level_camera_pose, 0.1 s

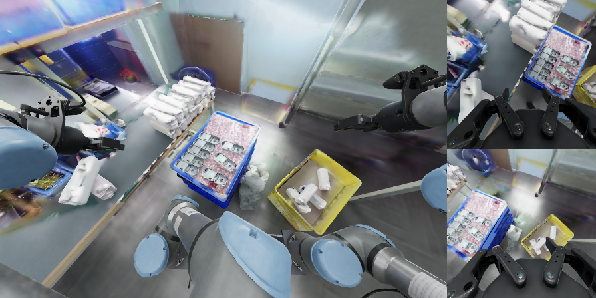R 416 340 284, 1 88 48, 100 2 -5, 88. L -411 366 240, 2 92 40, 100 -3 3, 78. Camera 1364, -3 85 53, 100 3 0
R604585321501588548600502495088 L397591310502592540600497503078

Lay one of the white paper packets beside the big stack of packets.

L381594301500593536600498506079
